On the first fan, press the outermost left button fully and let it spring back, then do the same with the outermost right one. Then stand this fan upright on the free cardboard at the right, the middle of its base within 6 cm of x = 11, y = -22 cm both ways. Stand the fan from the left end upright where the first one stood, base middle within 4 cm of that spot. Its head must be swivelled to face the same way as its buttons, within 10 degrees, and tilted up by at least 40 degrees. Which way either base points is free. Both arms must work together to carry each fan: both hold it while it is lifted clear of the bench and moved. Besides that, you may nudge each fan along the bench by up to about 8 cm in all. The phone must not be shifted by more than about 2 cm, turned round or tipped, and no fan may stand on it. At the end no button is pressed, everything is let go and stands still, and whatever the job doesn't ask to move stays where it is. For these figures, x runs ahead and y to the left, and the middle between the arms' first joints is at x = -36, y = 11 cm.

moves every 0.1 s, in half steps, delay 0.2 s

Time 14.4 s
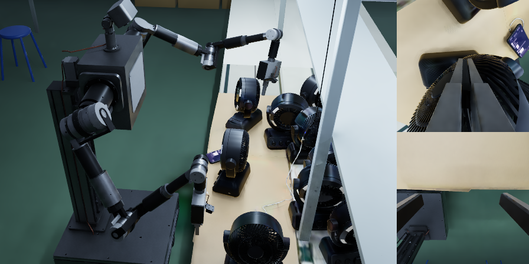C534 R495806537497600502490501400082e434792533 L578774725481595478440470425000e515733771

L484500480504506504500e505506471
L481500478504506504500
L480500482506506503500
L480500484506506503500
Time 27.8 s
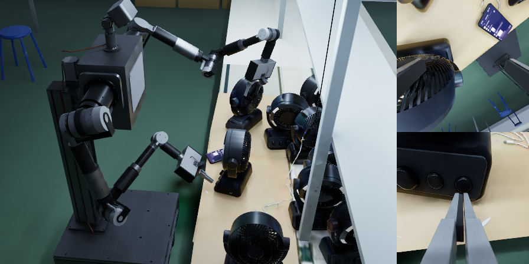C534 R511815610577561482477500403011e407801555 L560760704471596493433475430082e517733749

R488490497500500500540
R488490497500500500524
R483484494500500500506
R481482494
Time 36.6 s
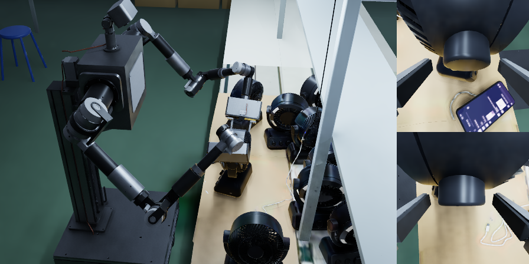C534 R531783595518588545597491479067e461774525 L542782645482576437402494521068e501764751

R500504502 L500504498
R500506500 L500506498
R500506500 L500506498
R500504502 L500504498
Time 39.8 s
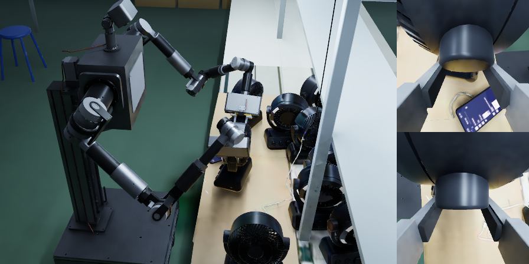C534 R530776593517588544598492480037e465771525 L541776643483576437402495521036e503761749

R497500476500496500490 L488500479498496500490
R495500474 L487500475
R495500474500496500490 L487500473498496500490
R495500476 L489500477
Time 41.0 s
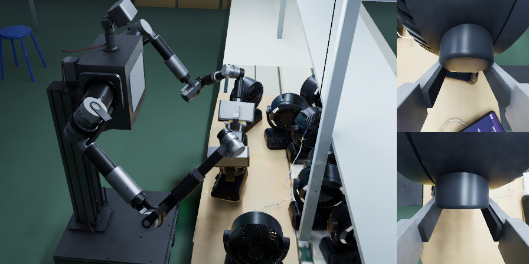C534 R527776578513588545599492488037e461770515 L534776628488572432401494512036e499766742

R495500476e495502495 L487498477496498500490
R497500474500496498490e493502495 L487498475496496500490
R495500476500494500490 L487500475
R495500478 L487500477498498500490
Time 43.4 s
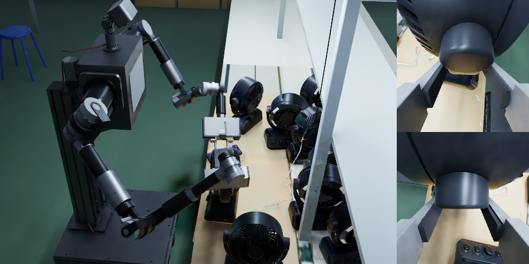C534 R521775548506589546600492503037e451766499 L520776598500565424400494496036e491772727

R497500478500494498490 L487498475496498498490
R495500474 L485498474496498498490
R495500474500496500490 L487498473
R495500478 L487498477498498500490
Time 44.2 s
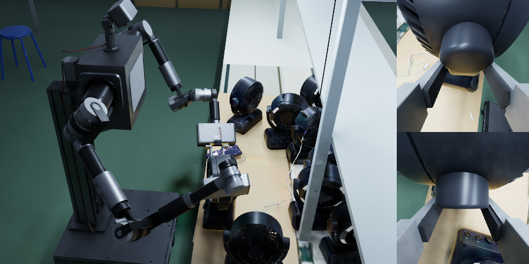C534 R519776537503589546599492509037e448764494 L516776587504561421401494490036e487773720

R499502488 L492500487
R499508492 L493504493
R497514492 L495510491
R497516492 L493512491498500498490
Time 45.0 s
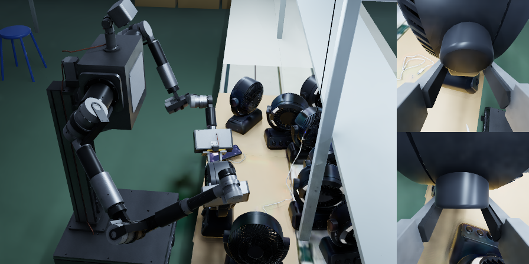C534 R518779533502589546599492511037e445764492 L514780583506560420401494488036e483776718

R500508498 L498504496
R500510500 L500508498
R500510500 L498508500
R500508498 L498506500
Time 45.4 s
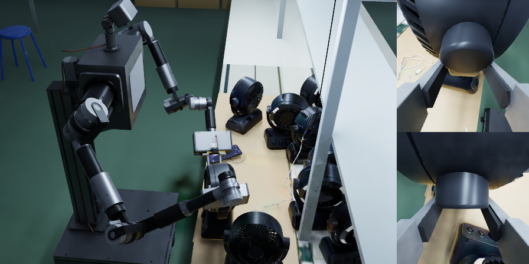C534 R518781532502589546599492511037e443764491 L513782582506559420401494488036e482776718

R500506500 L498504498
R500506500 L498504498
R500506500 L500504498
R500506500 L500504498
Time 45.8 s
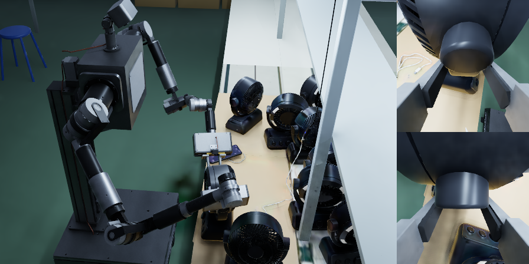C534 R518783532502589547599492511037e443765491 L513783582506559420401494488036e481777718

R500506500 L498502500
R500506500 L498502500
R500506500 L500504498e489506495
R500506500 L498504498e489506493
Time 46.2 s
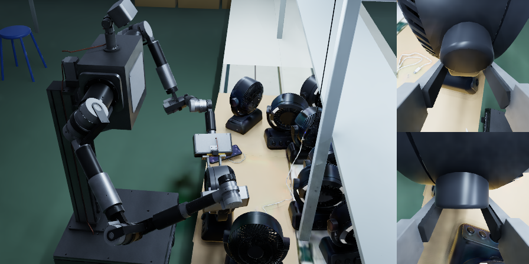C534 R518784532502588547599492511037e442765491 L513784582506559420401494488036e481777718

R500504500 L498502498
R500504500 L498504500
R500506498 L498504500
R500506498 L498506500
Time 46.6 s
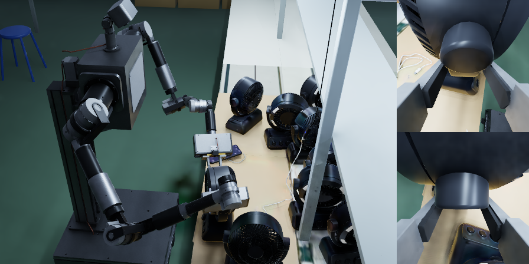C534 R518784531503588547599491510037e442765491 L514784582507559419401494488036e480778718

R500506500 L498506500
R500506500 L498504500
R498504500
hold
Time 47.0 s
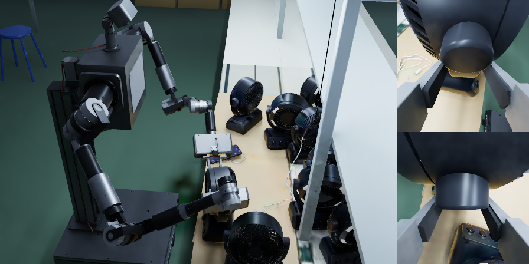C534 R518785531503588547599491510037e442765491 L514784581507558419401494487036e480778718

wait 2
R500502500498498500518 L498502500502500500520
R500502500498498500518 L500502500502500498520
R498502502500500502510 L498500498500502498511
hold
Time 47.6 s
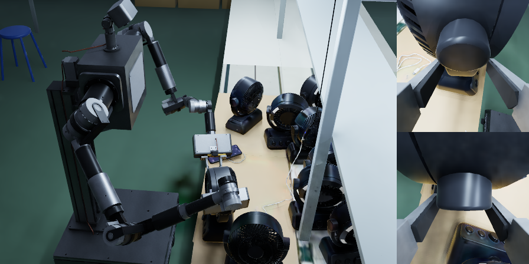C534 R518785531503589546599490512050e442765491 L513784581506559419401494488050e480778718

hold
hold
R500490498500500500527 L500490504500500500527
R501478494500500500527 L499478508500500500527
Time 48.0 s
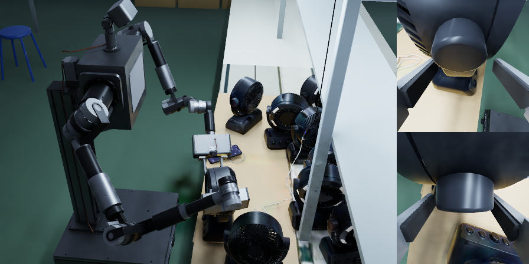C534 R518786531503589546599491512055e442765491 L512784581506558419401494489056e480778718

R501474494500500500506 L499474510500500500506
R502478496 L499478508
R502478496 L501478506
R501476494 L499476510
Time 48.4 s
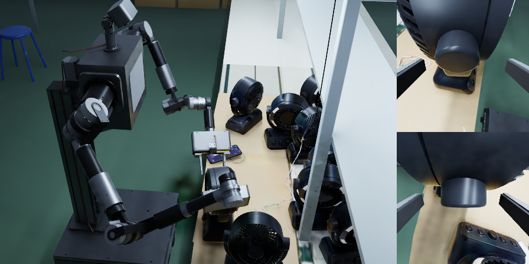C534 R518782531502589546599491512081e443764491 L512781582506559419401494489083e480778718

R501474494 L499472510
R502478496 L501478508
R501478494 L501478508
R501476494 L499476508
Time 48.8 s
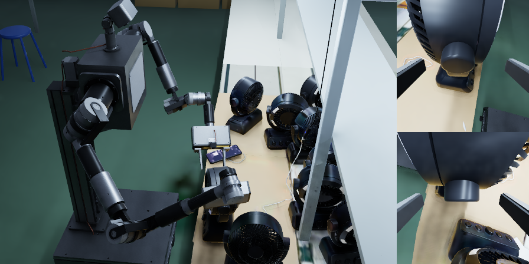C534 R519777530502589546599491512081e446762491 L511776584506559419401494489083e482777718

R501474494 L499474508
R502478496 L501478508
R502490498 L500488504
hold
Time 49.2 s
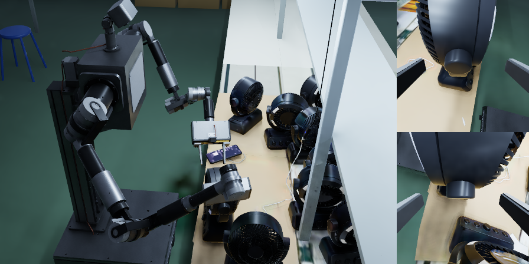C534 R519772528502589546599491512081e448760490 L511771586506559419401494489083e483775718

hold
hold
L505506509504502498500e505498505
L522518534513506488500e522488520
L544532569526512477500e547474541
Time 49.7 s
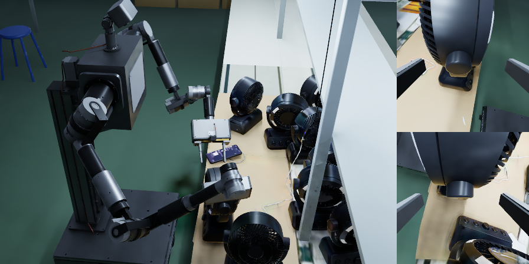C534 R519771528502589546599491512081e448759490 L511770587506559420401494489083e485774719

L567538607537518470500e567456559
L591532640546522462500e579438575
L609518673556526461500e586422585
L620494702560528463500e585404595
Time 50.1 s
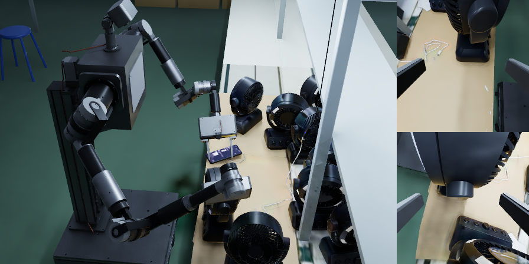C534 R519771528502589546599491512081e448759490 L522778605510575434401514501083e495767729

L622466721560526465500e578390604
L615440732563524469500e565382605
L597416728560522477500e550378601
L575404715554518484500e533382595
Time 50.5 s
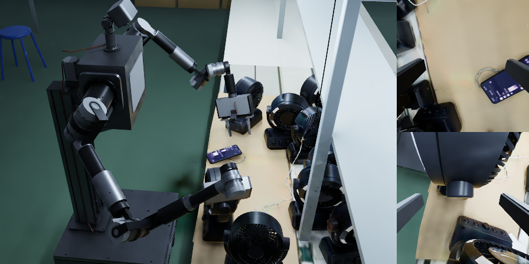C534 R519771528502589546599491512081e448759490 L546775650522593471411532534083e511747749

L559398695549514488500e520390586
L537406665540510493500e508408572
L520424619528506497500e502434552
L510454569516502498500e499460530
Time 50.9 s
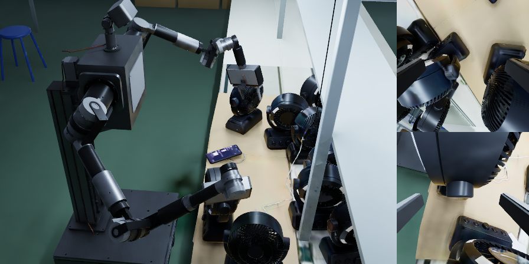C534 R519771528502589546599491512081e448759490 L560756695530595505421522557083e518724767

L505482524e499486512
L500496504
hold
hold
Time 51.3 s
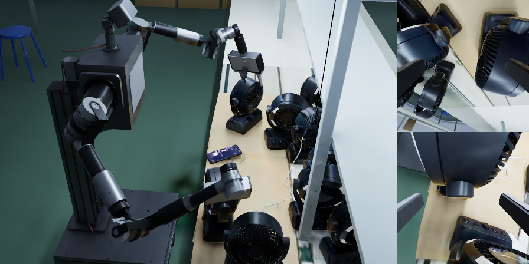C534 R519771528502589546599491512081e448759490 L562748708532594515422517561083e519716774

hold
L504500504e500500500
L518500514500500504500e498502504
L531502529499500510500e498502504
L541502544498498514500e497506508
L549506557496498519500e495506511
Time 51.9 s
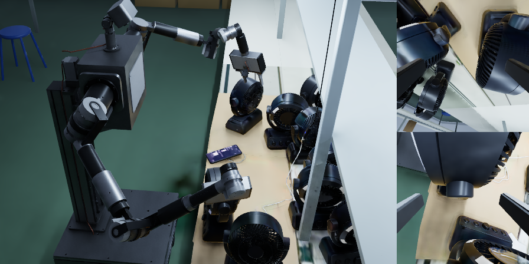C534 R519771528502589546599491512081e448759490 L565748709530594515423515562083e518716774

L552510568493498523500e495506513
L549516579489498525500e493508513
L544522584485500528500e493510513
L536530588481502530500e493510513
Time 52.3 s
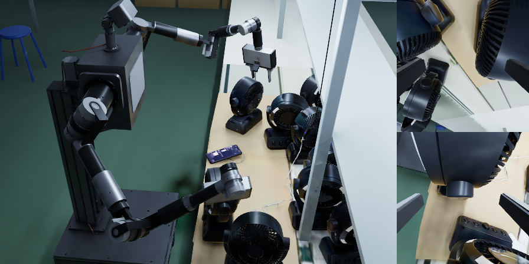C534 R519771528502589546599491512081e448759490 L577750725512599510421504561083e517718777

L524536586475504529500e492510515
L513542581471504528500e490512517
L505544574469504524500e492512515
L495544561466504520500e491512513
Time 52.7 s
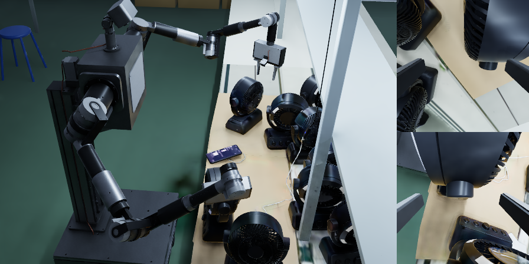C534 R519771528502589546599491512081e448759490 L582756741493600495423497564083e516720779

L488544550468504518500e493510511
L485538540470504516500e495508507
L485532528475504511500e496504504
L488524518481502506500e496504504
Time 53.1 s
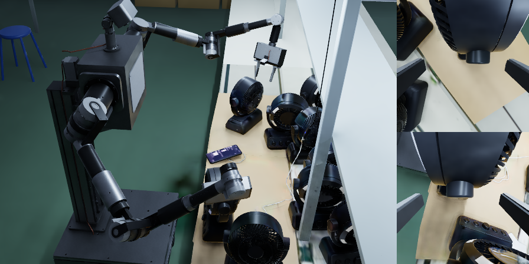C534 R519771528502589546599491512081e448759490 L581767755476592470427503568083e514722782

L493514511488502503500e498502502
L498504504e500498500
hold
hold
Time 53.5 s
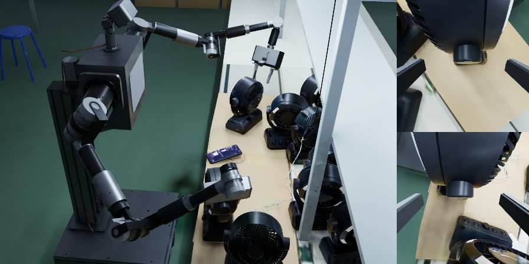C534 R519771528502589546599491512081e448759490 L579771758472588462427506569083e513723783

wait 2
R504492502498502496500e502498498
R513468509491510491500e505490495
R520442520484522482500e511482493
R523422527481528472500e513476490
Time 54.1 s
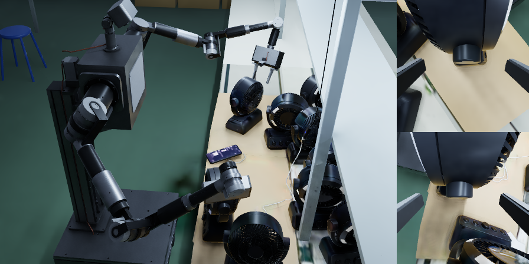C534 R519769529505590544599490510081e449759490 L579771758472588462428506569083e513723783

R520412534484530468500e515472488
R514410537486528465500e515470488
R508416537490526465500e515472490
R502436532495520470500e509478491
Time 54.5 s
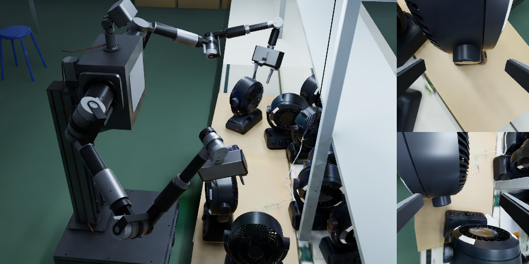C534 R524752535532590529595470491081e451754488 L579771758472588462428506569083e513723783

R498462520498510482500e505486493
R499486508499502494500e504494498
hold
hold
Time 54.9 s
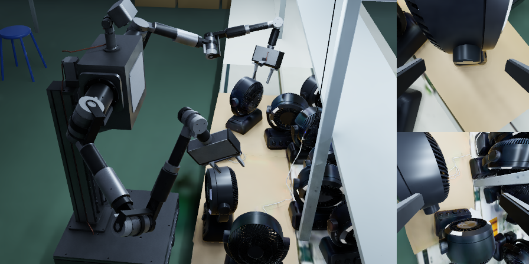C534 R525741541550584521586453481081e453750486 L579771758472588462428506569083e513723783

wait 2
R507502509502502500500e505502505
R528510533508506501500e514510518
R552524566518510502500e529522539
R572538602527514503500e539534560
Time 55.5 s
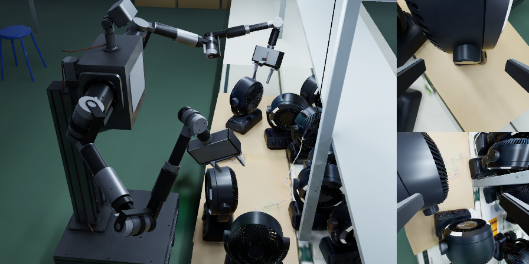C534 R526741542551584521586453479081e454750488 L579771758472588462428506569083e513723783

R586550637531516504500e547538579
R590558671533518504500e554542598
R588566699535520506500e552544617
R577572727537518508500e548544633
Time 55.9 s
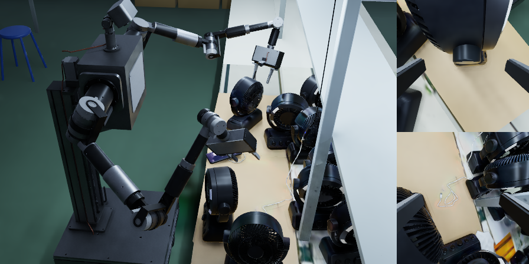C534 R544749566553579531582461459082e463757502 L579771758472588462428506569083e513723783

R557572747535516508500e539542642
R535568764535516506500e530536652
R507560771533512504500e516530653
R479548770532508502500e506522652
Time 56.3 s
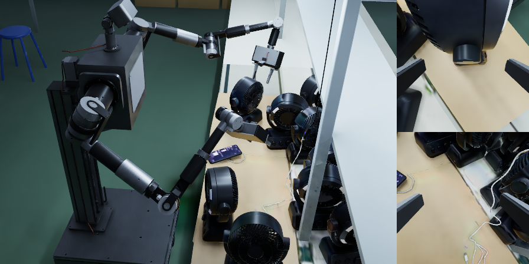C534 R561766622557569545574482435082e472766533 L579771758472588462428506569083e513723783

R454532767532504500500e495516648
R436516747528500499500e486508639
R422502729526496497500e480502625
R418492697524494495500e478498607
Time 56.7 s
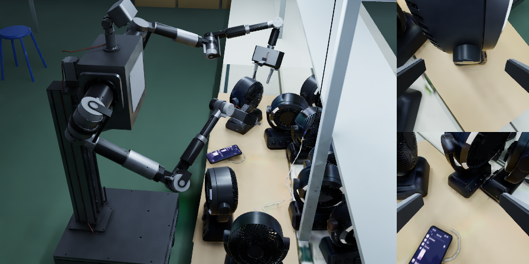C534 R556773671559558555570497428082e473770560 L579771758472588462428506569083e513723783

R423488656520494496500e477496583
R437486614516494498500e483496560
R461492565508496499500e490496535
R485496524e495498513
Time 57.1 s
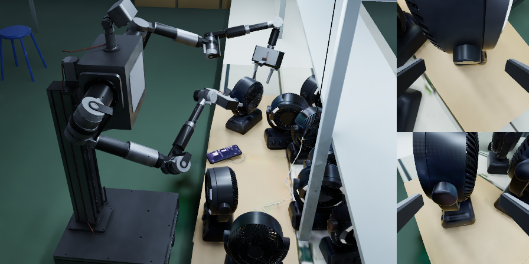C534 R541771710559546566572507431082e469770581 L579771758472588462428506569083e513723783

R496500504
hold
hold
hold
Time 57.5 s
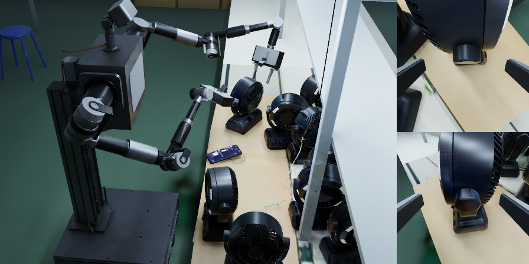C534 R537770715558544568573509432082e468769585 L579771758472588462428506569083e513724783

R508508499500496500500 L496510500500496500500
R516516498500492500500 L492518501500490500500
R517520494500492500500 L490522503500490500500
R517518494500492500500 L490520503500492500500
R514518498500496500492e492508501 L492518499500496502492
R508518503500498500492e483512512 L494520499500498502492
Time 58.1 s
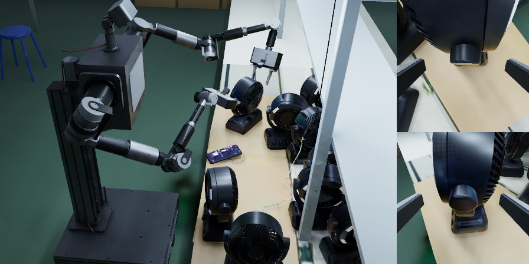C534 R540774715554544572577509437082e469769582 L577774758475588460423507564083e511729786

R505516505 L498518498
R504514504 L498516498
R504512504 L496512498
R504512504 L496512498
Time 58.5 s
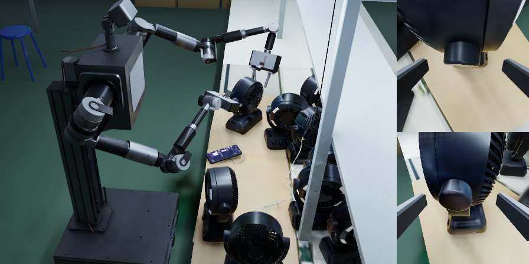C534 R543777715553544572577509437074e468770583 L577778758475588460423506563076e510732786

R502510504 L498510498
R502508504 L500508498
R500508504 L500508498
R500508502e489506507 L498508498
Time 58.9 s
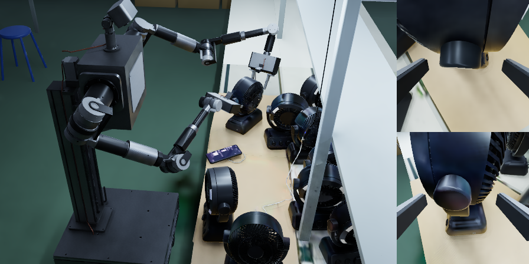C534 R543779716553544572577509437074e467770583 L576780757475588460423507563076e509734786

R502508502e489508509 L498508498
R500506504 L498506500
R500506504 L500506500
R502506502 L500506498
